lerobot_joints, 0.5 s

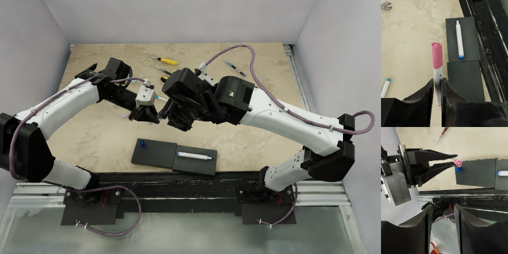R joints 69 79 89 -59 20 88, 150 28 285, 52 45 -73, -26 -73 -63, 33. L joints -24 82 63 -50 58 68, 216 73 169, -18 -85 -49, -98 22 -3, 12. Camera -186 -36 830, 49 -1 -87, -1 -100 0
{"right_j1.pos": 69.1, "right_j2.pos": 79.5, "right_j3.pos": 88.9, "right_j4.pos": -58.6, "right_j5.pos": 19.8, "right_j6.pos": 88.3, "right_grip.pos": 37, "left_j1.pos": -23.8, "left_j2.pos": 82.0, "left_j3.pos": 62.8, "left_j4.pos": -50.1, "left_j5.pos": 58.0, "left_j6.pos": 68.4, "left_grip.pos": 13}

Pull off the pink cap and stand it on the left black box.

{"right_j1.pos": 70.1, "right_j2.pos": 81.4, "right_j3.pos": 89.0, "right_j4.pos": -61.1, "right_j5.pos": 22.1, "right_j6.pos": 90.6, "right_grip.pos": 38, "left_j1.pos": -21.9, "left_j2.pos": 78.2, "left_j3.pos": 60.8, "left_j4.pos": -61.4, "left_j5.pos": 62.4, "left_j6.pos": 80.1, "left_grip.pos": 0}
